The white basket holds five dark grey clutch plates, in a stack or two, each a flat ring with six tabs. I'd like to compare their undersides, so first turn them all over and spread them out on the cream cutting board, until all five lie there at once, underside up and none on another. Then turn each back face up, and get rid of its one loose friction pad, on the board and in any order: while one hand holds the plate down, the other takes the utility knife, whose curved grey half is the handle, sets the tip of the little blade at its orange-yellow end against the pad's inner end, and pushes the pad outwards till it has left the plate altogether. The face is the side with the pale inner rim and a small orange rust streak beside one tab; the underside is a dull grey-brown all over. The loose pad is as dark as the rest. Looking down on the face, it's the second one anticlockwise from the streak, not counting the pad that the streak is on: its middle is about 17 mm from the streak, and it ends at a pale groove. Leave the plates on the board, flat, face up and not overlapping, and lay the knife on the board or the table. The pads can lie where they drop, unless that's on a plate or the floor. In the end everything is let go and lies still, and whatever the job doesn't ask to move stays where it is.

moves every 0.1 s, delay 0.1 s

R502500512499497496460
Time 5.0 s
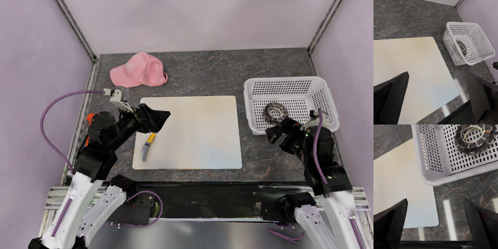C563 R567686336490551586587547483083 L466659345556518581575449459082

R504501524498494491460
R507500541498489484464
R508490554501484479489
R510478569505477473493
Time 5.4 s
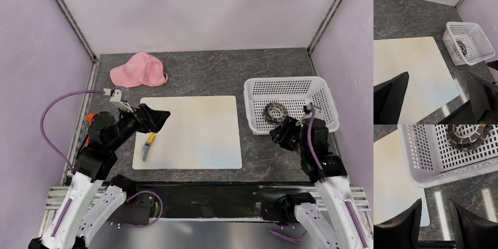C563 R569694343491563577592534482035 L466659345556518581575449459082

R512474578507472469500
R513479579505471470500
R513487575503472472500
R511495565501476478500
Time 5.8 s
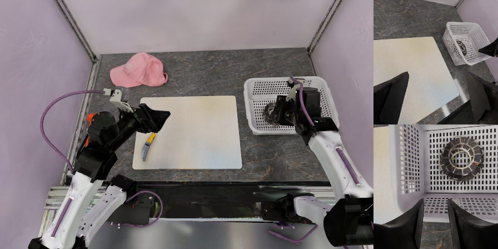C563 R572694362491570571599512501034 L466659345556518581575449459082

R509503557499480482500
R505515543496486489500
R503523533494491494500
R502533520491495497500
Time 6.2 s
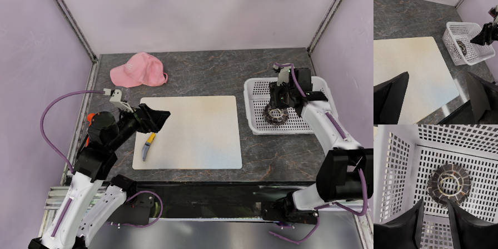C563 R574702379490577563598497519034 L466659345556518581575449459082

R501538512489497499500
R501535508490498500500
R501530507492498500500
R501520507495498500500
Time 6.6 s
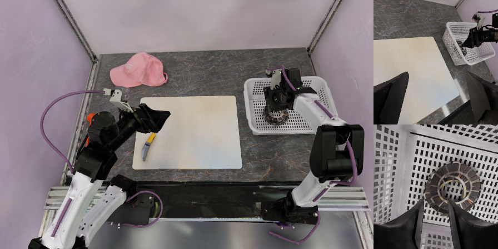C563 R574717380490585552598498521034 L466659345556518581575449459082

R500513509497498500500
R500502510
R500495511
R500490510503498501500
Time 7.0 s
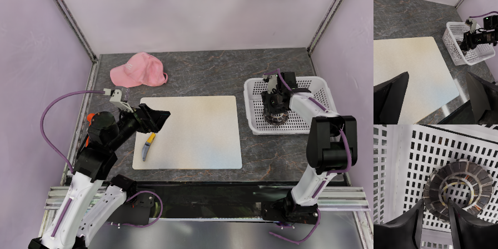C563 R574724379490589545598500521034 L466659345556518581575449459082

R500489511503498501500
R500489511503499501500
R500492508
R500498502
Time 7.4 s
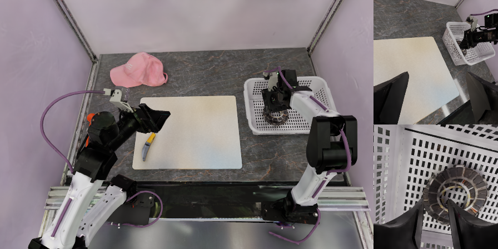C563 R574722381490587548598499522034 L466659345556518581575449459082

R500502498
R500502498
R500501498
hold
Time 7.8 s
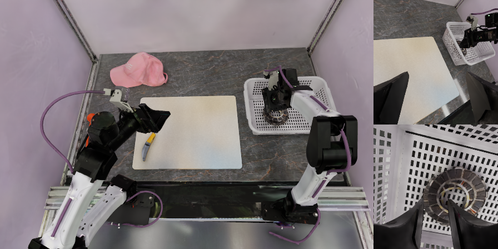C563 R574722382489587548598500522034 L466659345556518581575449459082

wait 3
R499503500500499500500
R498507501
R498509501500498500500
R498511501
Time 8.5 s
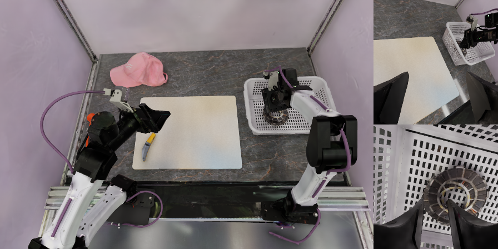C563 R574723381489588547597500523034 L466659345556518581575449459082

R498510501
R498509502
R498509501
R499511500
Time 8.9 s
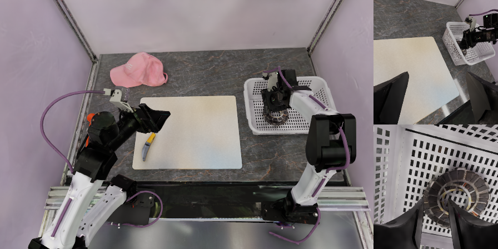C563 R574724382489588547597500523034 L466659345556518581575449459082

R498512498
R498512498
R499510497
R499509498
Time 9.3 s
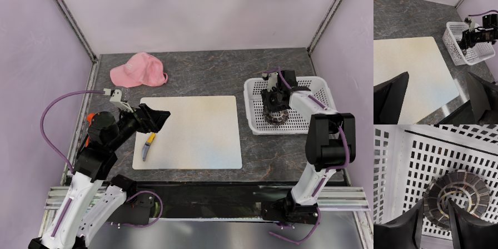C563 R574725382489588547597500523034 L466659345556518581575449459082

R499508498
R499508497
R499507497
R499504499
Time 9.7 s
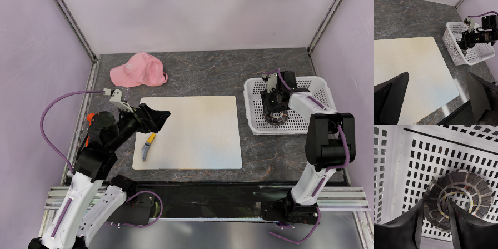C563 R574727381488588547597500524034 L466659345556518581575449459082

hold
hold
hold
hold
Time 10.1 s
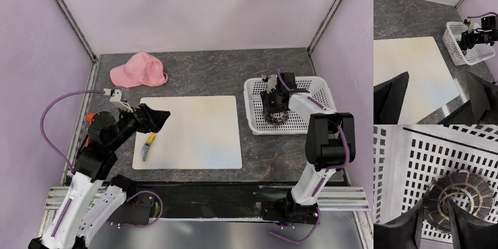C563 R574727382488587548597500524034 L466659345556518581575449459082

hold
hold
R500500499500500500466
R500500499500500500466
R500500499500500499480
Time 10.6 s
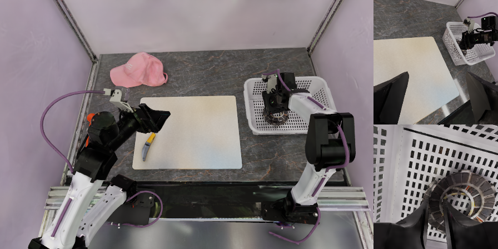C563 R574727382488587548597500524020 L466659345556518581575449459082

R500500499500500499482
R500500499500500499482
R502500499500501499482
R502487500503501499490 L505504503498502496466
R502474500507501499490 L509508506496503491466
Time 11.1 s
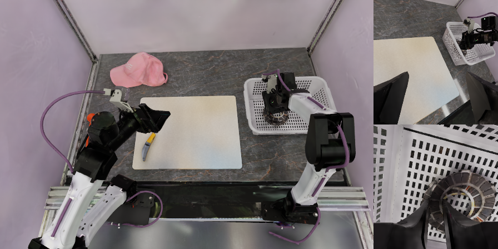C563 R574727382488587548597500524019 L466659345556518581575448459077

R501455500512501500490 L518509510494507484476
R501437502517501500490 L524505513494509478500
R497417508523502503490 L531493514496514470500
R493409509526503506490 L536482514498517464500
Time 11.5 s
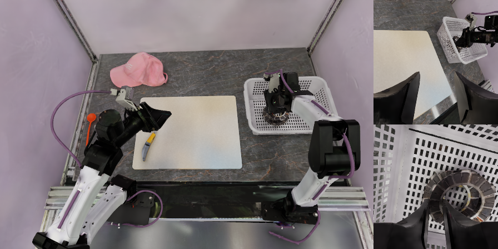C563 R574715381488581557597498524019 L472667349563519576565433463049

R484413507525505515490 L537474511499520461500
R475419505524507524490 L536468508500522460500
R463425504522507537490 L533469504499523462500
R455427503521506546490 L529471501499524464500
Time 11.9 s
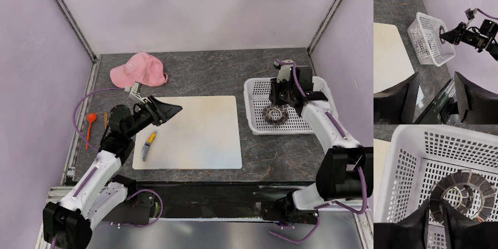C563 R571695381483567572598504520019 L481670355576507565537414466049

R452434498517504549490 L525488506494520471500
R451439494513502550490 L523503512490516477500
R452443489510499549490 L524515513488513484500
R454444487508497549490 L527520513487511489500
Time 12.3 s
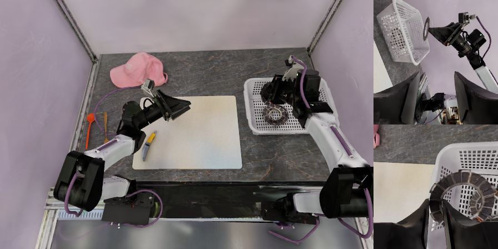C563 R559683379464547580590542516019 L490676361585497553510403479049

R455444484506494548490 L528514510492508492500
R455442482505492548490 L528505511496506494500
R454441480504488547490 L525493506502505495500
R453441477502486546490 L523486501505505496500
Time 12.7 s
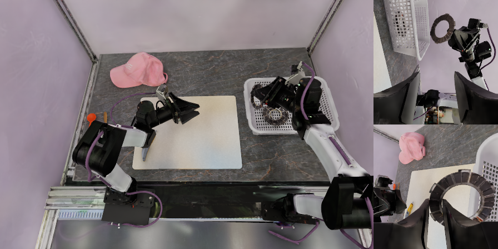C563 R549676374447529580564575515019 L498689364589503546505400498049

R455444476500484543490 L515483500506503496500
R457446476499483540490 L509482502506501497500
R460455480498485535490 L503485506506499497500
R462465484496487531490 L501486507505499497500
